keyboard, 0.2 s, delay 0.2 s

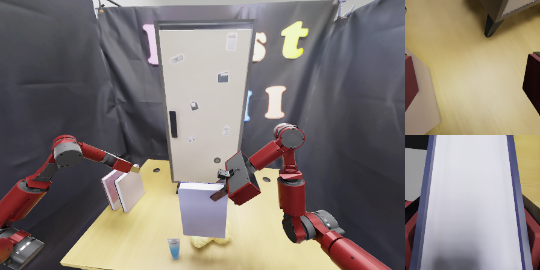R 45 368 347, -67 74 6, 9 0 100, 34. L -346 434 558, 37 76 53, 85 -5 -53, 64. Base. Camera 755, 0 41 91, 100 -1 0

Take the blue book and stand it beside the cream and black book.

R> x34 L> d58 r38 s51 i2 e15 j1 x1
